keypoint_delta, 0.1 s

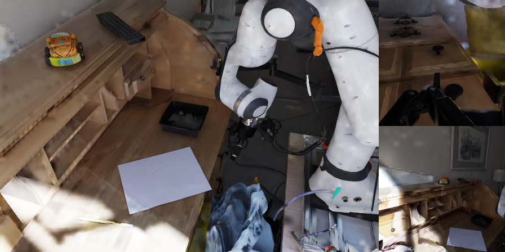R 185 878 849, -28 96 -9, -29 -17 -94, 55. Camera 803, 0 65 76, 100 0 0

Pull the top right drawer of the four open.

R491519503487496509485495500
